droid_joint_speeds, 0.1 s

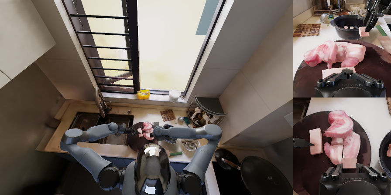R joints -145 -55 105 122 156 -10 70, 384 -23 334, 26 12 -96, 21 -98 -6, 31. L joints 142 29 -72 -100 -63 -12 31, 423 110 284, 15 -80 -58, -98 -18 0, 0. Camera -56 25 1433, 64 4 -76, 8 -100 2

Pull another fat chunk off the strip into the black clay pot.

[0.04, 0.45, -0.04, 0.01, 0.01, -0.27, -0.13, 0.72, 0.04, 0.03, -0.01, 0.03, 0.00, -0.03, -0.01, 1.00]
